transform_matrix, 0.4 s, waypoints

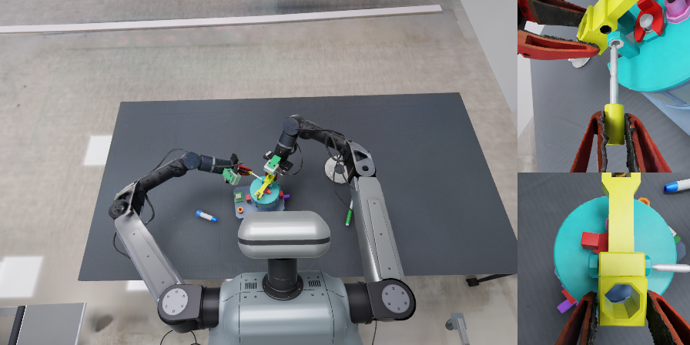R 442 2 188, -49 35 -80, 57 82 0, 28. L 474 92 180, -1 -87 -50, -58 41 -70, 13. Camera 23 44 1189, 40 1 -92, -3 -100 -2
right matrix: -0.658 0.570 -0.491 0.442 0.454 0.821 0.345 0.002 0.600 0.004 -0.800 0.188; gripper: 0.028
left matrix: -0.814 -0.581 -0.013 0.474 -0.278 0.410 -0.869 0.092 0.510 -0.703 -0.495 0.180; gripper: 0.013

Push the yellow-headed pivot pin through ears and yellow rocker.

right matrix: -0.654 0.576 -0.491 0.442 0.460 0.818 0.346 0.002 0.601 0.000 -0.799 0.183; gripper: 0.000
left matrix: -0.814 -0.581 -0.002 0.473 -0.288 0.405 -0.868 0.092 0.505 -0.706 -0.497 0.180; gripper: 0.000
